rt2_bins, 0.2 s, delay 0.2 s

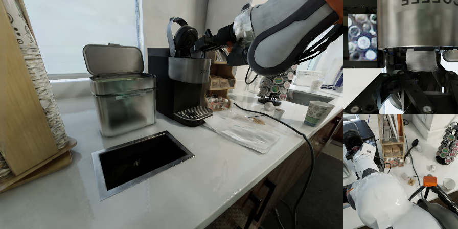R 711 72 322, 94 13 -32, -13 99 2, 44. Camera 265 495 316, 74 -52 -42, -56 -83 4

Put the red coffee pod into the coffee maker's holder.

0 128 128 125 128 128 128 156
